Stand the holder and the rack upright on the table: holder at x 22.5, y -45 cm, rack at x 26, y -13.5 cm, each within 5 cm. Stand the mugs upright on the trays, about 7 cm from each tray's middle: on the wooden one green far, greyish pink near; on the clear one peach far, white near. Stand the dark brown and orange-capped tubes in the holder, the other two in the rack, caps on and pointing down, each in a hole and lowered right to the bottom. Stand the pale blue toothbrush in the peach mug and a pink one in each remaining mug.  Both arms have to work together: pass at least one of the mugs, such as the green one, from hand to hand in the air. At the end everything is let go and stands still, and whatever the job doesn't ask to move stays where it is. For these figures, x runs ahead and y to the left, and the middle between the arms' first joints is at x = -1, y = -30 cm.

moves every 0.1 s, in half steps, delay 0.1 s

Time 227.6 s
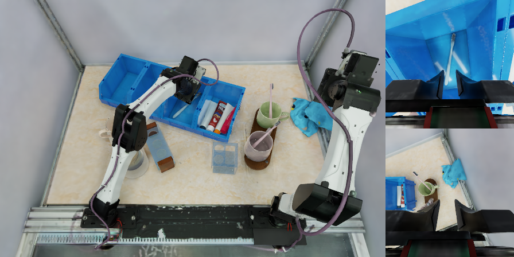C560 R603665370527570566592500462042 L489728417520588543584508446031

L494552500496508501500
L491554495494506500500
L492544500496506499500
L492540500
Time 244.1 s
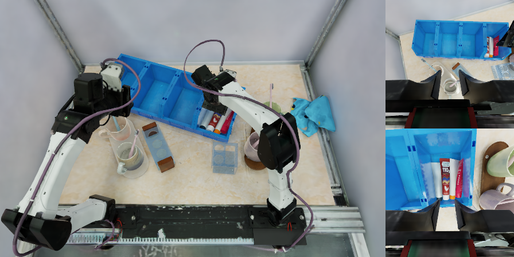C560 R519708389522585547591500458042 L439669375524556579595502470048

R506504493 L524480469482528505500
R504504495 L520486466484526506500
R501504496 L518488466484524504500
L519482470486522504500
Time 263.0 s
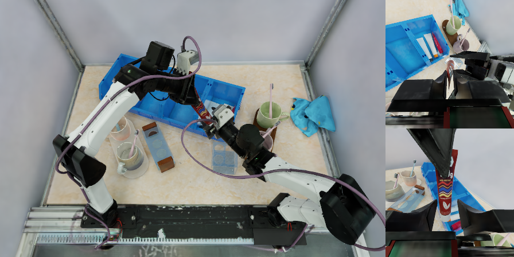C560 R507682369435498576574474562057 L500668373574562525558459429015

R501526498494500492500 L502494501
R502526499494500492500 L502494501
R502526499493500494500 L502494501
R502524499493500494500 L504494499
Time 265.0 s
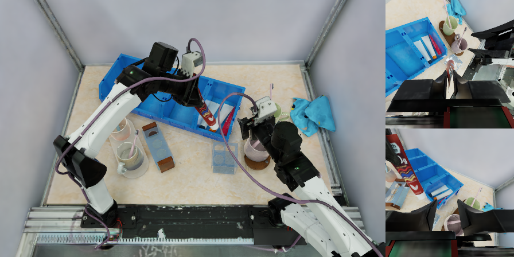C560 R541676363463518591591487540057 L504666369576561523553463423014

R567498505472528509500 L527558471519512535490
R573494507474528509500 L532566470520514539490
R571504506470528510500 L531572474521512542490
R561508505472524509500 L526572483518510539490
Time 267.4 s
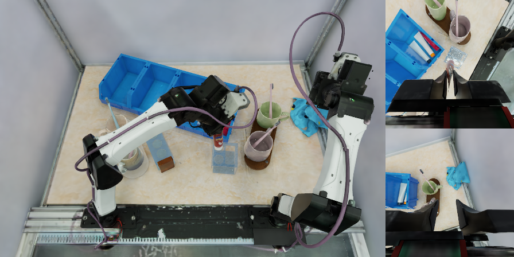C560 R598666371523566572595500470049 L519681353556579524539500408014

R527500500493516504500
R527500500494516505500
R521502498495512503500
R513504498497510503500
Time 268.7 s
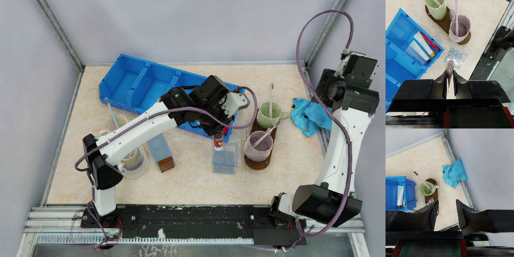C560 R602666370527569567593501462049 L519681353556580524539500408014

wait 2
L503504505
L506510508
L507512510
L511516514
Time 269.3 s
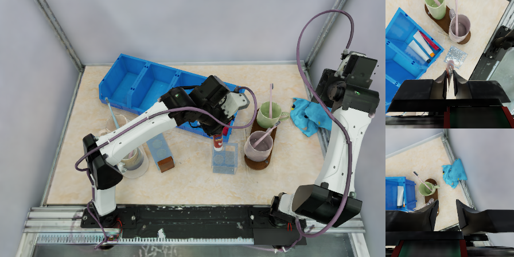C560 R602666370527569567592501462049 L518682353555580523539500408014

L514516515
L516520515
L514518515
L514516510
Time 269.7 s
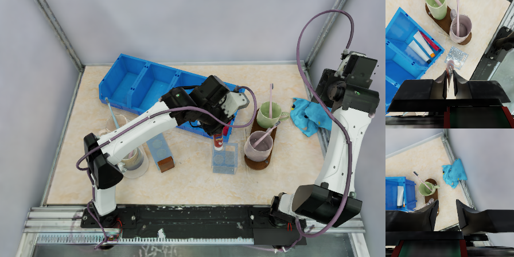C560 R602666370527569567592501462049 L519683354556580524540500408014

L510510507
L510508507
L509508505
L509508505
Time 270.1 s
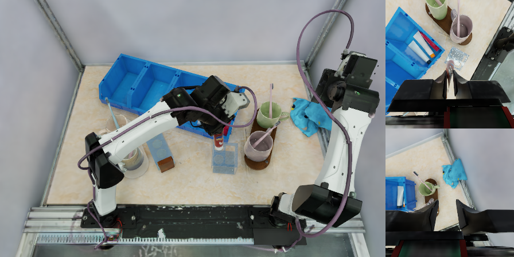C560 R602666370527569567592501462049 L519684355556580524540499408014

L507506504
L505506504
hold
hold
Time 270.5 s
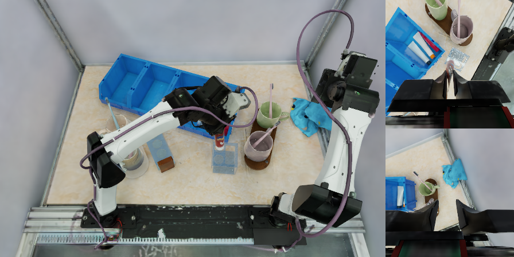C560 R602666370527569567592501462049 L520685355556580524540500408014

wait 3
L501500498
L501504498
L501506498
L501510498
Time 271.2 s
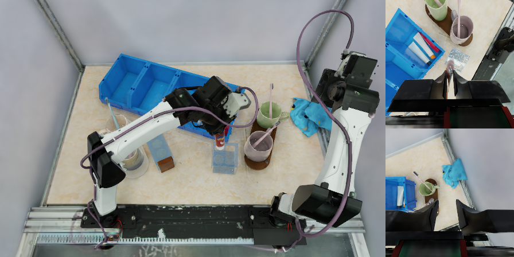C560 R602666370527569567592501462049 L521685356556580524539500408014

L501508496
L502506499
L502502499
L502500499
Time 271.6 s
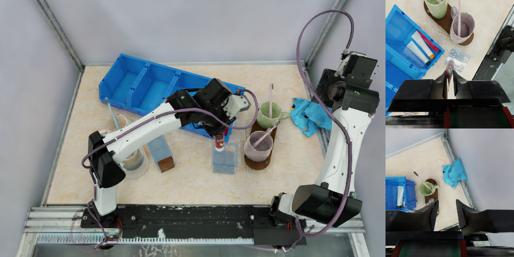C560 R602666370527569567592501462049 L521688356555580523539500408014

L501500498
L501502496
L499504496
L501504496
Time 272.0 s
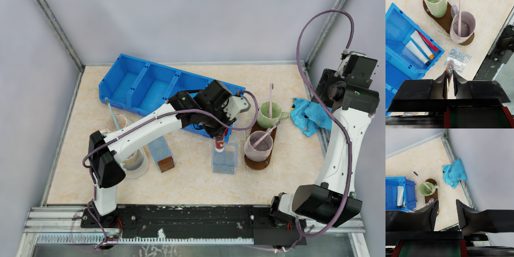C560 R602666370527569567592501462049 L521690356555580523539500408014

L501504496
L501498496
L501494496504500495490
L501492496504500495490
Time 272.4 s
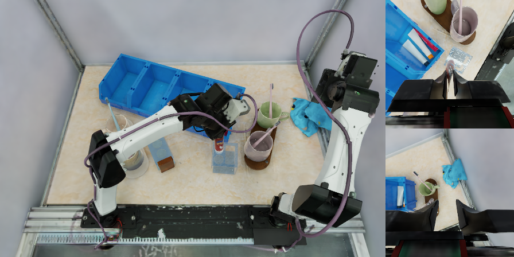C560 R602666370527569567592501462049 L521694356554581522539499408014

L501492496504500495490
L501492496
L501494496
L499490496
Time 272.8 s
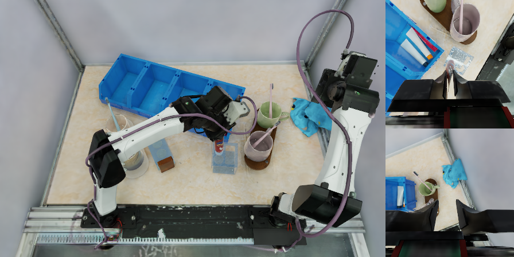C560 R602666370527569567592501462049 L521697356554581522539499408014

L500490494
L500488494504500495490
L502488494
L502486494505500497490
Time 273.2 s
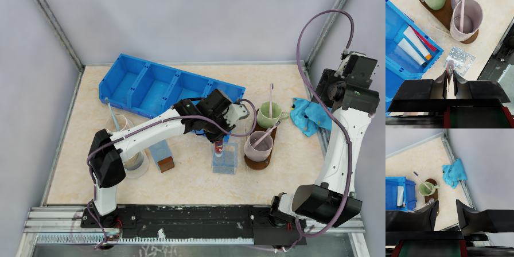C560 R602666370527569567592501462049 L521700356553582522539499408014

L502490494
L500488494
L499494496
L499496498
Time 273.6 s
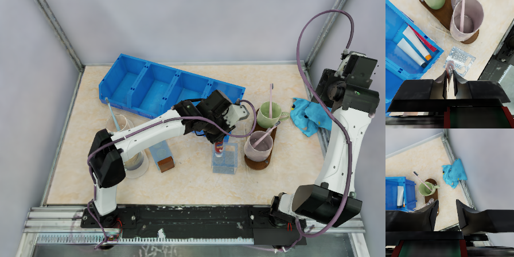C560 R602666370527569567592501462049 L521702356553582522539499408014

L499498498
L499498498
L499498496
L499492496
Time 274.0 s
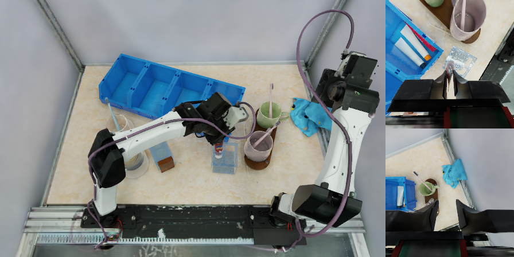C560 R602666370527569567592501462049 L521705356553582522539499408014

L499492496504498499490
L499494498
L499498498
L499504498
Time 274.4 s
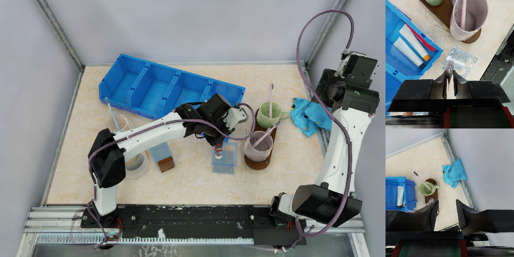C560 R602666370527569567592501462049 L521706356553582522539499408014

L499506496
L497506495
L500500500500500500490
L500500500
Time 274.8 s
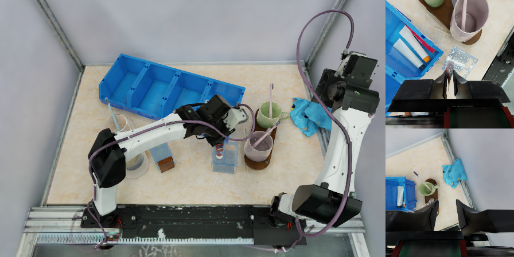C560 R602666370527569567592501462049 L522707356554581523539499408014

hold
L502500494
L502500494500502500514
L502500494500502500514
L502500494500500500513
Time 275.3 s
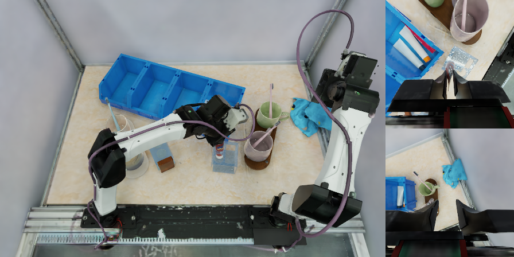C560 R602666370527569567592501462049 L522707356555581523539499408020

L501500496
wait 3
R473510507498500501500
R449522512
R427534516493500502500 L494484498
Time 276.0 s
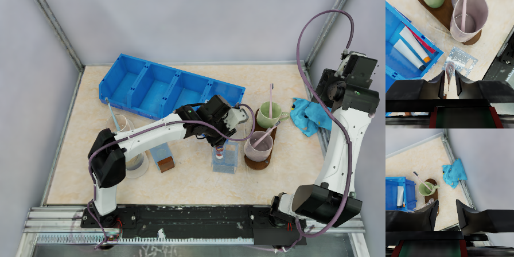C560 R601666371527569567593500462049 L522707356555580523539499408027

R416546515493504504500 L490468497
R423548513493510504500 L487452494
R428548512493514502495 L483434495
R430546513493516502495 L479424492
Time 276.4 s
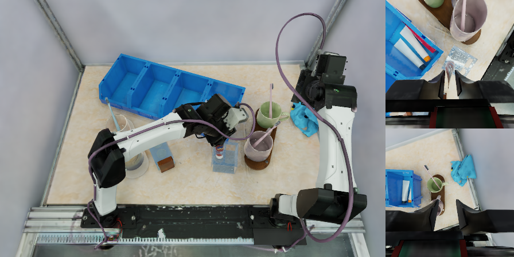C560 R586671374522572565595500468049 L522705356554581522539499408027

R429550515493516502500 L474418490
R430554517491518502500 L454420493501494498500
R430558517489518501500 L434420499503488497500
R430556517489516501500 L416422502503484497500
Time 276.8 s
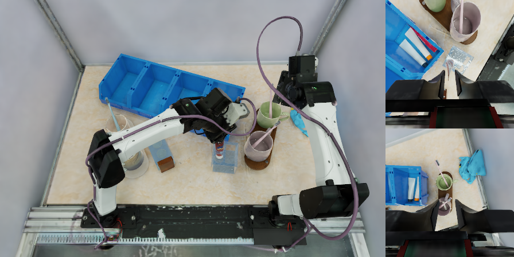C560 R573675377521575563595501468045 L521697355554581522539499408027

R432554513491516502500 L401430511506478495506
R432550511492516500500 L392446514503476497506
R432546511494516500500 L388462513502474501505
R454534507494516498500 L416474511500478500500
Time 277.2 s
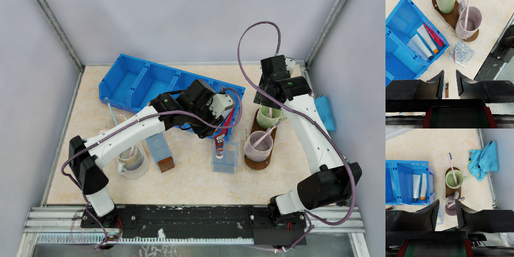C560 R560683380520578559594501466045 L509687357556578529546500411032

R456530508496514499500 L418474511502478501500
R454524509496514499500 L414474510502476501500
R438526511496512499500 L399470512502474501500
R450524508497510497500 L416472511502478501500
